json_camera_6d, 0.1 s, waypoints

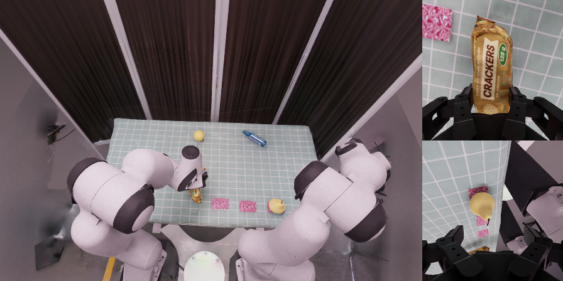R 444 249 1089, -69 54 48, -2 65 -76, 85. L -84 212 1203, -2 51 86, -98 15 -11, 45. Camera 1222, 2 -51 -86
{"right": {"position": [0.444, 0.249, 1.089], "rotation": [0.720, 0.536, 0.441, -0.021, 0.652, -0.758], "gripper": 0.085}, "left": {"position": [-0.084, 0.212, 1.203], "rotation": [0.187, 0.847, -0.498, -0.982, 0.151, -0.113], "gripper": 0.045}}

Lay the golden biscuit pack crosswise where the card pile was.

{"right": {"position": [0.444, 0.249, 1.090], "rotation": [0.724, 0.530, 0.441, -0.020, 0.655, -0.755], "gripper": 0.085}, "left": {"position": [-0.086, 0.211, 1.203], "rotation": [0.182, 0.848, -0.497, -0.983, 0.143, -0.117], "gripper": 0.045}}
